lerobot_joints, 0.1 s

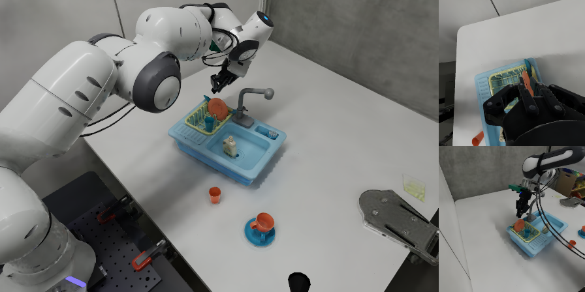R joints 8 65 3 -52 25 106 98, 727 230 199, -20 42 -88, 97 -5 -24, 22. Camera 98 -436 878, 47 48 -74, 72 -69 1
{"j1.pos": 7.7, "j2.pos": 64.6, "j3.pos": 3.2, "j4.pos": -51.9, "j5.pos": 24.7, "j6.pos": 106.4, "j7.pos": 97.9, "grip.pos": 25}

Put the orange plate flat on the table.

{"j1.pos": 6.6, "j2.pos": 71.4, "j3.pos": 4.8, "j4.pos": -43.0, "j5.pos": 25.9, "j6.pos": 104.1, "j7.pos": 97.8, "grip.pos": 25}
